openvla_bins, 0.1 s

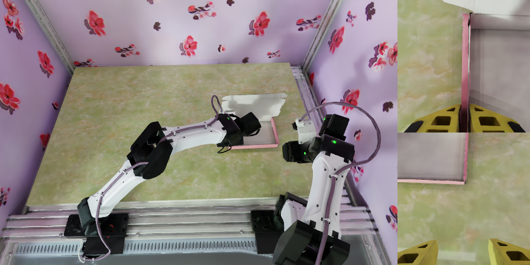R 318 60 795, -6 4 100, 99 -9 6, 41. L 113 17 952, 4 1 100, 100 -7 -4, 6. Camera 848, -1 -54 -84

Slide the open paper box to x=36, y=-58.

129 128 128 128 130 129 110 130 128 129 128 127 129 0
